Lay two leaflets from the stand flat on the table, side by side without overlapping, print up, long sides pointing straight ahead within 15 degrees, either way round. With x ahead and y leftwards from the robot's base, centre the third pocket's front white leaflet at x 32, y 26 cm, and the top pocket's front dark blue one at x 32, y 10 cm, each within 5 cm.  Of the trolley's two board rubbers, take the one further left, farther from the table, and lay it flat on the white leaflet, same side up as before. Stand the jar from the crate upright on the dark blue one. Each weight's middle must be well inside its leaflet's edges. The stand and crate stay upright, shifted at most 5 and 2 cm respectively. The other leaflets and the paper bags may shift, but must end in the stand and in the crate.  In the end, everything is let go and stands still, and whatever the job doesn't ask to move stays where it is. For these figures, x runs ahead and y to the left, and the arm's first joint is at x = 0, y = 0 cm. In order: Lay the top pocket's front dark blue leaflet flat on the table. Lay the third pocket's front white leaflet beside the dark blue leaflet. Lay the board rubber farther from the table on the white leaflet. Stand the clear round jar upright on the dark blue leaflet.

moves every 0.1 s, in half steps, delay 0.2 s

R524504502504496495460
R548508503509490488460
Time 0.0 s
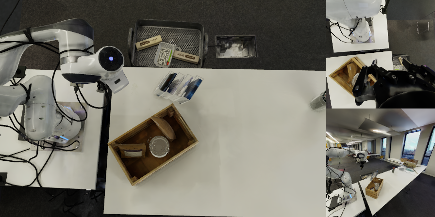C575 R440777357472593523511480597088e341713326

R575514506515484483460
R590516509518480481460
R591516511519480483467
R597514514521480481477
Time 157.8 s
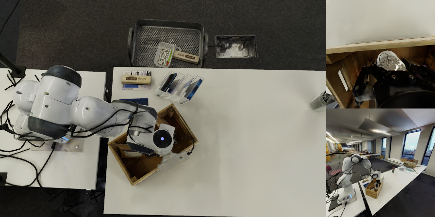C575 R498864295499600500413499451086e421715311

R498500501500500500460
R498500501500500500460
hold
hold
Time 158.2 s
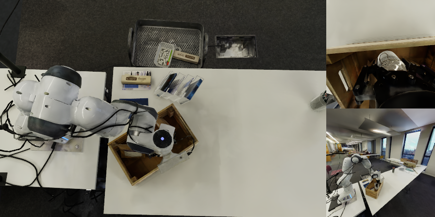C575 R498864294499600500413499452085e421715311

hold
hold
R498474501
R498448501
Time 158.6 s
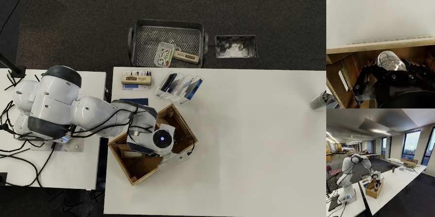C575 R498864294499600500413499451085e421715311

R498410501
R497372500
R497342500
R496328501
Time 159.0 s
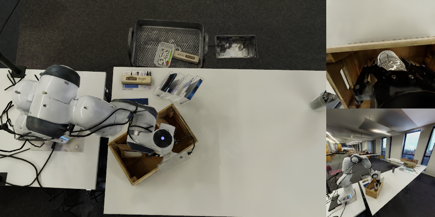C575 R498861295499600500413499451085e419713312

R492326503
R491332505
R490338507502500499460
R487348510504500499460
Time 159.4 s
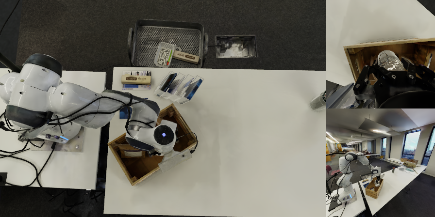C575 R499841293499600498413499451076e407707318

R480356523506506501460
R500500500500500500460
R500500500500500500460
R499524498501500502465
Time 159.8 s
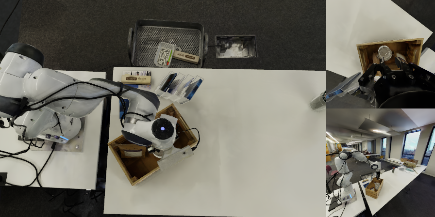C575 R499820293501600497412499452040e396704324

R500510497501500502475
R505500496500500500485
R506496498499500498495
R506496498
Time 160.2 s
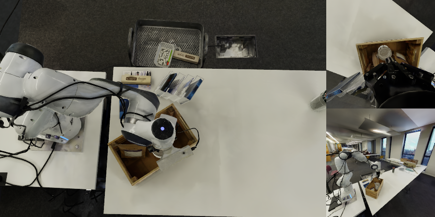C575 R498822294500600497412498452003e395704324

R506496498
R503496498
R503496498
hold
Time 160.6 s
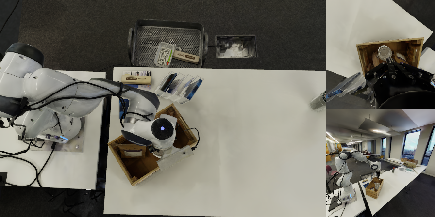C575 R499822294500600497412499452000e395704324

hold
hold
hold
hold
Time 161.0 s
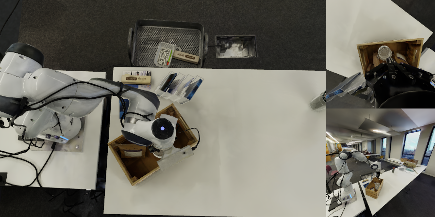C575 R499822293500600497412499452000e395704324

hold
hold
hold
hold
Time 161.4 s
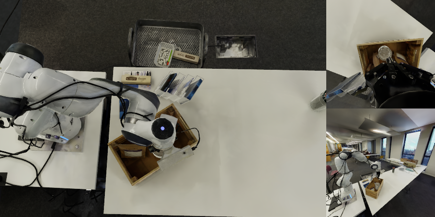C575 R499822293500600497412499452000e395704324

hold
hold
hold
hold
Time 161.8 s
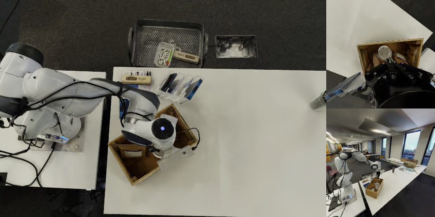C575 R499822293500600497412499452000e395704324

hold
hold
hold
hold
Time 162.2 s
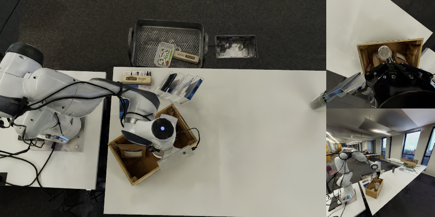C575 R499822293500600497412499452000e395704324

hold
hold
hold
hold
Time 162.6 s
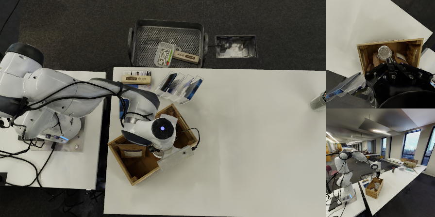C575 R499822293500600497412499452000e395704324

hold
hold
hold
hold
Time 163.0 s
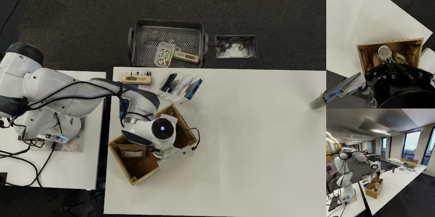C575 R499822293500600497412499452000e395704324

hold
hold
hold
hold
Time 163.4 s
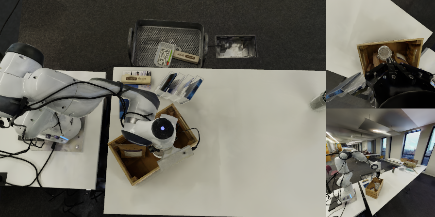C575 R499822293500600497412499452000e395704324

hold
hold
hold
hold
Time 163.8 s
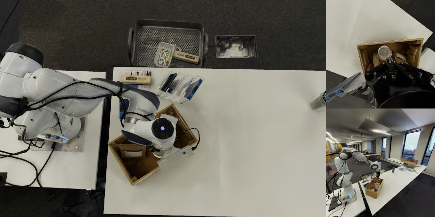C575 R499822293500600497412499452000e395704324

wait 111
R505522496501498502540
R510544493503498500540
R514566489503498500540
R522582483502496499540
R527592479503496498540
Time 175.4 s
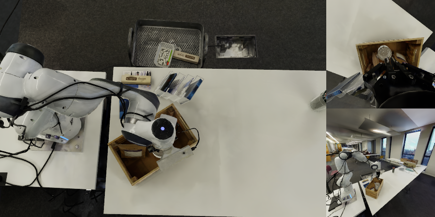C575 R498823294499600497412498452017e396704324

R530594477503496498540
R529592475503496498540
R529590475500494497537
R527586479500494497528
